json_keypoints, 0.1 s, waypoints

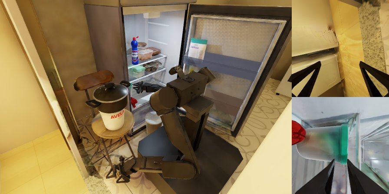R 580 -4 505, 87 50 -8, 7 3 100, 32. L 40 558 298, 32 80 -50, -19 -47 -86, 99. Camera -443 701 1224, 63 -53 -56, -64 -77 0
{"right": {"points": [475.8, -63.7, 514.3, 577.7, -5.1, 478.8, 581.5, -3.4, 530.8]}, "left": {"points": [0.8, 462.3, 358.5, 28.7, 530.6, 246.7, 50.8, 586.2, 349.6]}}

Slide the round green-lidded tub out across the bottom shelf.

{"right": {"points": [485.4, -57.0, 516.7, 587.2, 2.2, 481.8, 590.6, 3.9, 534.5]}, "left": {"points": [1.6, 462.6, 359.7, 29.0, 530.3, 247.4, 51.4, 586.6, 349.8]}}
